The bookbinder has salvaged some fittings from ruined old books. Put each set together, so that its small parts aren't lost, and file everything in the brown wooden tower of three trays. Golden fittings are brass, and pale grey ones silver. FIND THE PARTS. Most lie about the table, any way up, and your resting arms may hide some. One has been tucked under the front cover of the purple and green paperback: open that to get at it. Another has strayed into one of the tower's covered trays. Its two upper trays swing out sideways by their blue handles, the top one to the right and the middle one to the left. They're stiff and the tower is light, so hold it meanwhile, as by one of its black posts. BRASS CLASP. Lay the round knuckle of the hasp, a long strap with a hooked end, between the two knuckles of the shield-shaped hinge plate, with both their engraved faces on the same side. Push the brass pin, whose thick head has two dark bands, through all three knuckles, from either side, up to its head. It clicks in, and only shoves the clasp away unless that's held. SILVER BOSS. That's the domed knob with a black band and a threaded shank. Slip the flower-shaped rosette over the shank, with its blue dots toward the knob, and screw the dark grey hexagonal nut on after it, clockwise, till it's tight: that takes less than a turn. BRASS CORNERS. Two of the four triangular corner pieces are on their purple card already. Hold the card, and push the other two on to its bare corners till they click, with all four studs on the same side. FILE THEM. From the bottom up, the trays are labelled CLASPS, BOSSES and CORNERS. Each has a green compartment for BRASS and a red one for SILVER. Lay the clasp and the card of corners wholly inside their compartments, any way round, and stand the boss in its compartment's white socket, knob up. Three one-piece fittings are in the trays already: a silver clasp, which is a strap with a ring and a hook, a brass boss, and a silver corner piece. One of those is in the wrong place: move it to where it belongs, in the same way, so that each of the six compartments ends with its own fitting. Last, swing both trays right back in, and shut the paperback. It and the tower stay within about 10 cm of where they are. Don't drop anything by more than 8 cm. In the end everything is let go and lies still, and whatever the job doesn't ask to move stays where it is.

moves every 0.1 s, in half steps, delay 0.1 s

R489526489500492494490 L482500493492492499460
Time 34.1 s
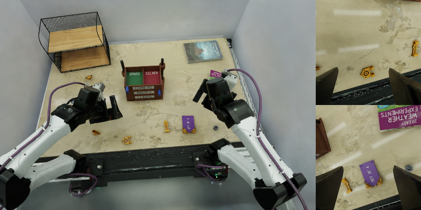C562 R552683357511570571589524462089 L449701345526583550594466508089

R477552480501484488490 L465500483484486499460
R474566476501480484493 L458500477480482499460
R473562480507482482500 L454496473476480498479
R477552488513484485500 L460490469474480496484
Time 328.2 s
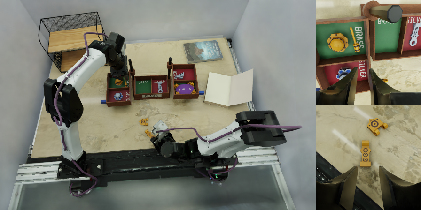C562 R491717324441545567575498567039 L459699395511594533599486507022

L493542508498492504500
L496536506498492504500
L496534506498494504500
L496530504498494502500
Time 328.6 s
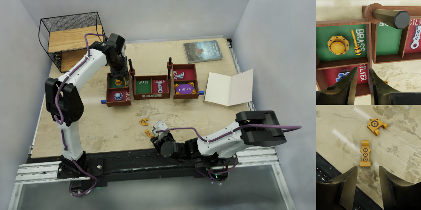C562 R491717324441545567575498567039 L459701396510594533599487509022

L496530504498494502500
L496528504496496502500
L498520504
L498510504
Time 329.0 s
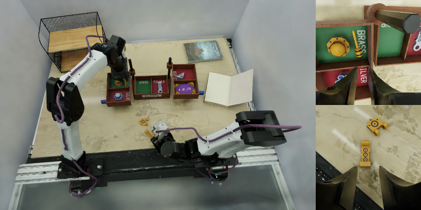C562 R491717324441545567575498567039 L459705396508595531599488510022

hold
L500492502
L500492500
L500494500
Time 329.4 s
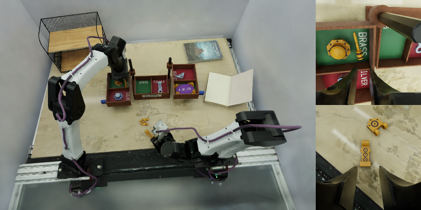C562 R491717324441545567574498567039 L458705396508595531599488511022

L500494500
L500494500
L500494500
L500494498
L500494500
L502494498
R494510506 L498506502502498500500
R487516513498502500500 L496520504
R481522517 L496530506502496500500
R475520518 L494536506
R475506516500502506500 L495526508
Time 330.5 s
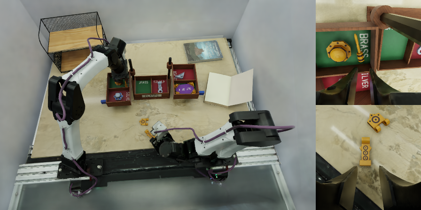C562 R491722325443548567574496567039 L458709396508595531599488512022

R477502510501502508500 L497526508
R479498509501502510500 L500526506
R481500509501502508500 L500528502
R487504509501502508500 L500522500
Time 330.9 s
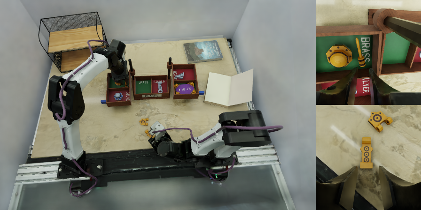C562 R489724325442548566574496567039 L457711397508594532598488512022

R489506509502502506500 L500516500
R491506509502502506500 L500514500
R493504510502504506500 L498514498
R491500509502504506500 L498514498
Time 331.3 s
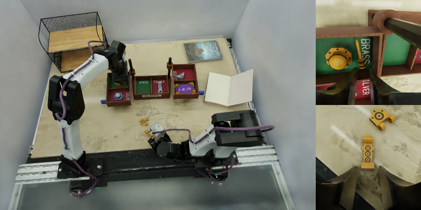C562 R489726325442547566574497567039 L458711398508594533598487512022

R493500510502504506500 L498512498
R495500510502504504500 L498510498
R497500510 L500508498
R499500510 L500508498
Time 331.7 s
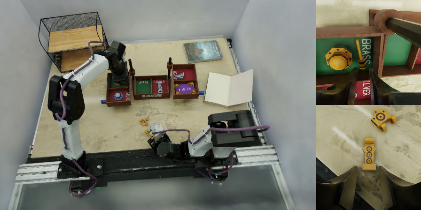C562 R488726325441546566574498567039 L457712397508594533598488513022

R499500510 L500506500
R499500510 L500504500
R501500510 L500504500
R501500508 L502504500
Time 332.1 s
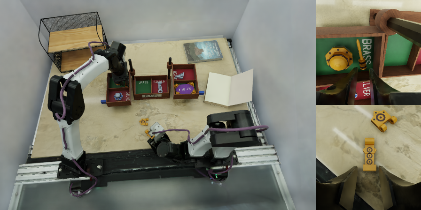C562 R487726325441546567575499567039 L457712397508594533598488513022

R502500506 L502504500
hold
hold
hold
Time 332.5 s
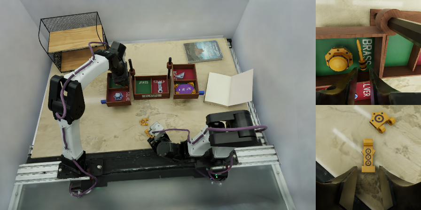C562 R487726326442546567575499566039 L457713397507594532598488513022

hold
hold
R502500500500500500460 L500504500498498500500
R502500500500500500460 L500510500
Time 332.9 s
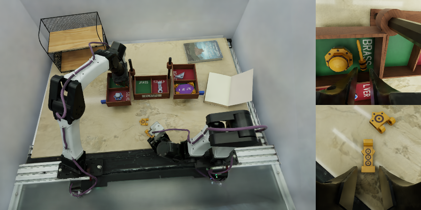C562 R487726326442546567575498566026 L457713397507594532598488513022

R502500500500500500474 L500516500496498502500
R500500500500500500479 L500518498
R500500500500500500479 L498512498
R500500500500500500479 L498504500
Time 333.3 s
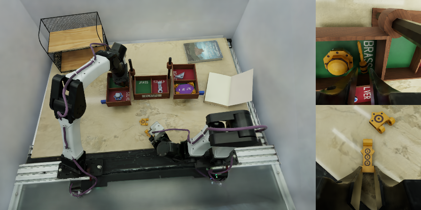C562 R488726326442546567575498566022 L457716397506595530598489514022

hold
hold
R502480502502496498490
R502458506502492496490
R503448514507482492490
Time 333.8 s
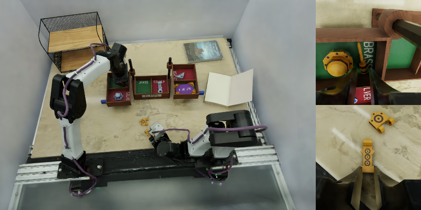C562 R488724327442546568575496566022 L457716397506595531598489514022

R499446518509470489490
R497464518513458481490
R499480514514450473490
R495488512516444473490
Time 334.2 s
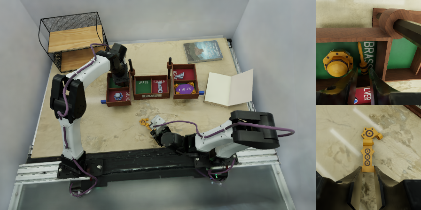C562 R490717333438544565568490572022 L457716397506595530598489514022

R493490510516440475490
R489494509516438477490
R488494505516436479490
R485492507515434481490
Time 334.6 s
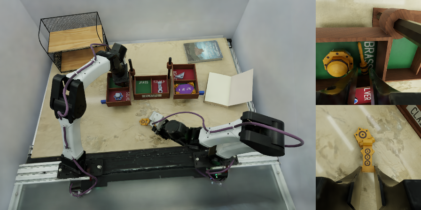C562 R492718338433550555550476583022 L457716397506595530598489514022

R481486509517432483490
R477478514517436487490
R469470514515442493490
R465468510512450497490
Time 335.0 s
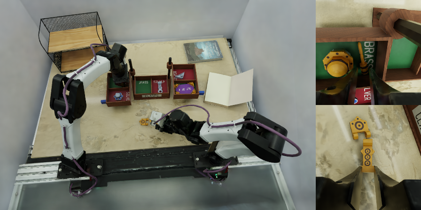C562 R495720342429555543528466590022 L457716397506595530598489514022

R468474504510456499490
R470484496506466502490
R470490494504474504490
R471492492502480506490
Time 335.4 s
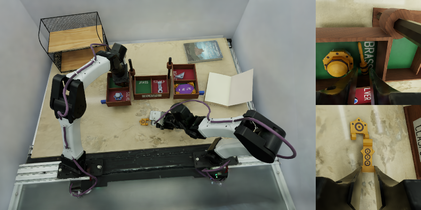C562 R495721343426558535515463592022 L457716397506595530598489514022

R470488496501484510490
R470482498503488514490
R470476500503490514490
R470474498503490514490
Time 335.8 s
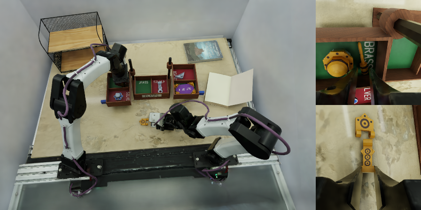C562 R494723342426559533512463592022 L457716397506595530598489514022

R474476496503490512490
R474476496501490512490
R474478496501490512490
R474478494501490512490
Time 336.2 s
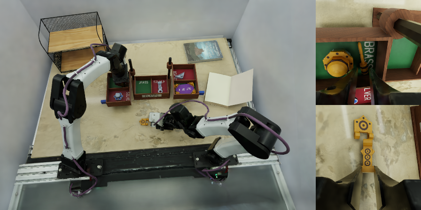C562 R494723342425558533512463592022 L457716397506595530598489514022

R478478496501492510490
R482482499501494508490
R488486501502496506490
R490486503
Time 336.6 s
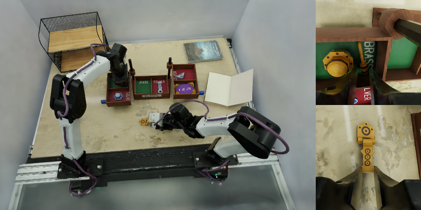C562 R492721341422555530510464593022 L457716397506595530598489514022

R494490504
R496492504
R498496504
hold
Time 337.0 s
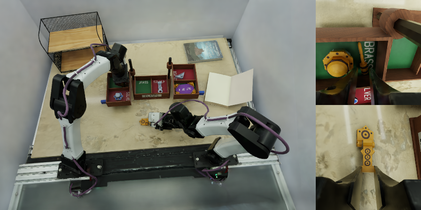C562 R491720341421554530510463592022 L457716397506595530598489514022

hold
hold
hold
R500506504 L500500500500500500479
R499512508 L500500500498500500479
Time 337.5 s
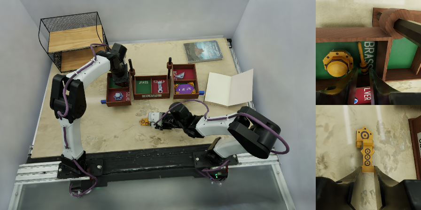C562 R491720342421554530510463592022 L457716397506595530598489514013

R500516506 L500500500500500500488
R502518506 L500500500500500500490
R500512500502500500490 L502500500500500500490
R500512496 L500500500500500500490
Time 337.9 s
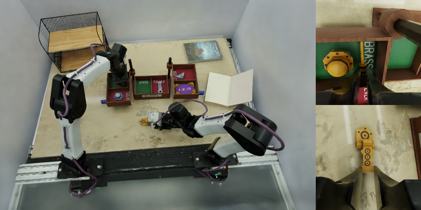C562 R490721342421554530510463592022 L457716397506595530598489514012

R503512492
R507516488
R511518489 L500480500
R511520487 L500462498
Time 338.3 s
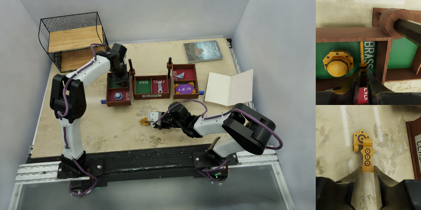C562 R489720343420551531511461592022 L457716397506595530598489514012

R513522487496500494490 L498448498
R513522487496500494490 L500438500
R513522487496500494490 L500438502
R513522487496500494490 L500448500
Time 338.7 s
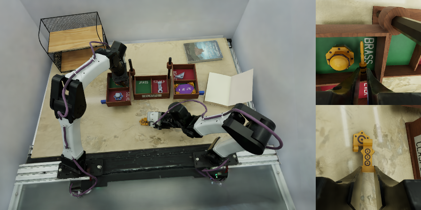C562 R489720343420552531511461592022 L457712397506596529598490514012

R513520489496500496490 L500452498
R508512495 L500454500
R504504498 L500454502
L500452504
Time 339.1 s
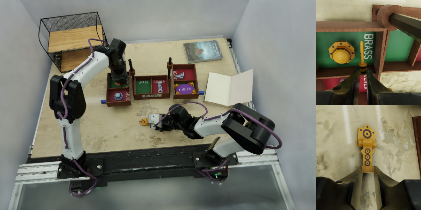C562 R491723341421554530510462592022 L457709396505596528599490514012

L500452502
L500452502
L500458502
L502464502
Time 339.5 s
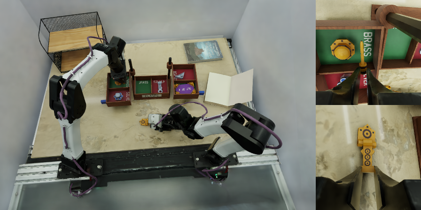C562 R491723341421554530510462592022 L456706396505596528599490514012

L502468502
L502470502
L502470504
L502470504
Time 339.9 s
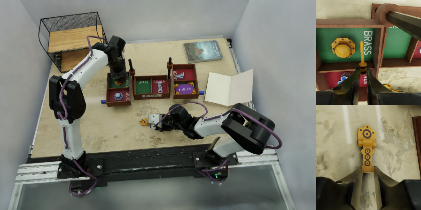C562 R491723341421554530510462592022 L456706396505596528599491514012

L502472506
L502480504
L502492502
hold
